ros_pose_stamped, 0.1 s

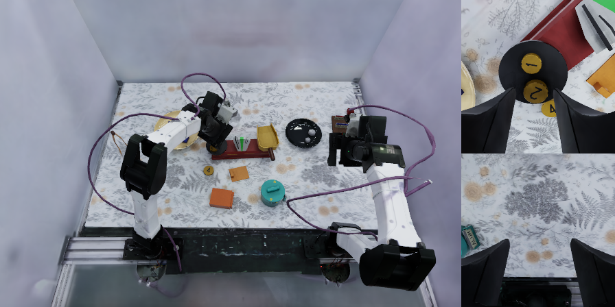R 244 -324 191, 57 -1 -82, -2 -100 -1, 72. L 382 99 84, 31 -26 -92, -65 -76 0, 45. Camera -174 26 968, 50 1 -87, -1 -100 -2
right_pose: {position: {x: 0.2443, y: -0.3235, z: 0.1909}, orientation: {x: -0.953, y: 0.012, z: -0.301, w: 0.001}}
right_gripper: {position: 0.0721}
left_pose: {position: {x: 0.3817, y: 0.0990, z: 0.0843}, orientation: {x: 0.919, y: -0.338, z: 0.192, w: 0.070}}
left_gripper: {position: 0.0446}

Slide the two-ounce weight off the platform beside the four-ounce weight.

right_pose: {position: {x: 0.2443, y: -0.3235, z: 0.1909}, orientation: {x: -0.954, y: 0.011, z: -0.300, w: 0.002}}
right_gripper: {position: 0.0712}
left_pose: {position: {x: 0.3762, y: 0.1028, z: 0.0719}, orientation: {x: 0.921, y: -0.340, z: 0.176, w: 0.067}}
left_gripper: {position: 0.0458}
